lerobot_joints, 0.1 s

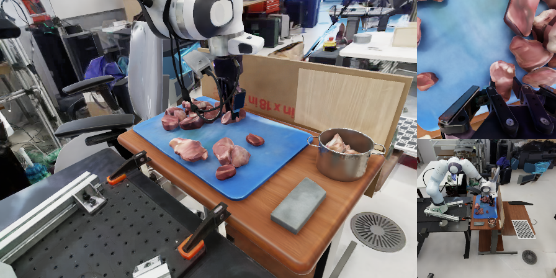R joints 11 36 -2 -110 1 148 32, 619 99 34, 1 1 -100, 39 92 1, 34. Camera 169 -349 358, 52 66 -54, 73 -67 -11
{"j1.pos": 11.1, "j2.pos": 36.3, "j3.pos": -2.2, "j4.pos": -109.9, "j5.pos": 0.6, "j6.pos": 147.6, "j7.pos": 31.7, "grip.pos": 39}

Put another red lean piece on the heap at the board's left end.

{"j1.pos": 11.2, "j2.pos": 35.9, "j3.pos": -2.2, "j4.pos": -110.9, "j5.pos": 0.5, "j6.pos": 148.2, "j7.pos": 31.8, "grip.pos": 0}
